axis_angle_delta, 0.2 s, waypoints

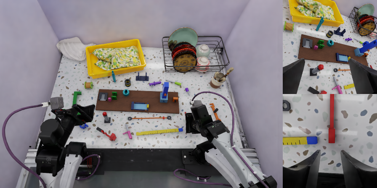R 144 -261 58, 49 4 -87, 6 -100 -1, 38. L 169 255 257, 96 -19 -19, -8 -88 47, 85. Camera -159 8 966, 49 -1 -87, 0 -100 1

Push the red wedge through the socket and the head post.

right position: 1.8 0.3 -1.4; rotation: 0.17 -0.46 -0.87 0.3; gripper: 3.8
left position: 0.0 0.0 0.0; rotation: 0.20 -0.98 0.00 0.1
